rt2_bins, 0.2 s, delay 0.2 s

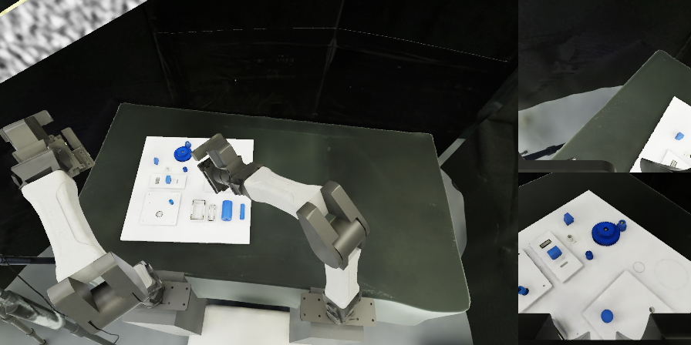R 325 116 82, 48 54 -69, 75 -66 0, 28. L 240 456 234, 55 48 -68, 66 -75 1, 72. Camera -118 -25 899, 51 2 -86, 7 -100 3

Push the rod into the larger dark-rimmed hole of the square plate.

0 128 128 128 127 129 128 151 128 128 128 128 128 128 0
